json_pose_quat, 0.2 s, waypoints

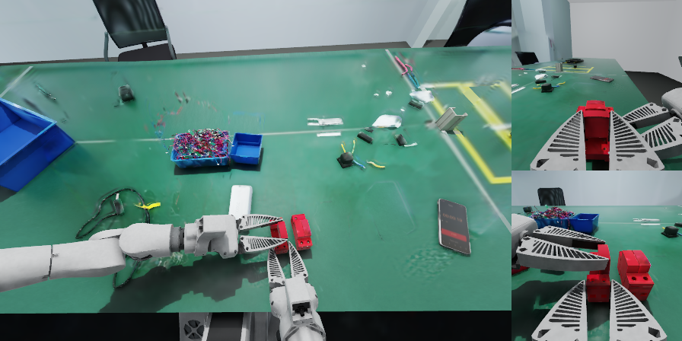R 424 -150 31, 85 15 -50, 17 -98 0, 41. L 461 -142 78, 18 -95 -24, -98 -18 1, 45. Camera 305 -114 630, 53 6 -85, 5 -100 -5
{"right": {"position": [0.424, -0.150, 0.031], "rotation": [0.044, -0.862, -0.075, -0.499], "gripper": 0.041}, "left": {"position": [0.461, -0.142, 0.078], "rotation": [0.396, 0.609, -0.501, 0.471], "gripper": 0.045}}

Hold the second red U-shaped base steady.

{"right": {"gripper": 0.000}, "left": {"position": [0.461, -0.141, 0.076], "rotation": [0.399, 0.608, -0.499, 0.471], "gripper": 0.035}}
